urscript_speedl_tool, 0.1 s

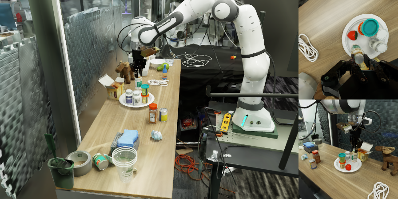R -67 619 1452, -1 100 -1, -61 -2 -79, 27. Camera 769, 0 48 88, 100 0 0

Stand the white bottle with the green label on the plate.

speedl(in_tool([0.003, 0.003, 0.081, 0.00, 0.00, 0.00]), a=5)
rq_move(255)
